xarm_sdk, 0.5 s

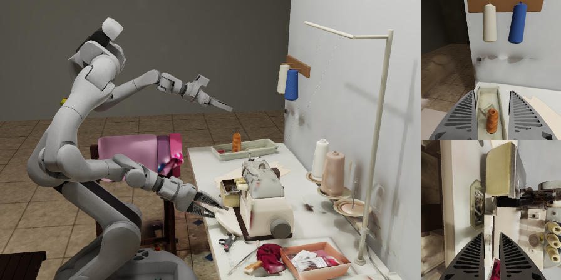R 390 -223 67, 87 4 -50, 50 2 87, 32. L 513 462 272, 88 19 -43, 21 -98 1, 73. Camera 214 -1732 904, 9 93 -34, 100 -10 0
right.set_servo_cartesian([389.8, -222.8, 66.9, 120.0, -0.1, 92.5])
right.set_gripper_position(228)
left.set_servo_cartesian([513.4, 461.9, 272.1, 179.3, -64.3, 12.7])
left.set_gripper_position(519)

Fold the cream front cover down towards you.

right.set_servo_cartesian([382.5, -224.1, 60.9, 119.6, 0.0, 92.4])
right.set_gripper_position(224)
left.set_servo_cartesian([513.3, 461.8, 271.9, 179.3, -64.3, 12.7])
left.set_gripper_position(530)
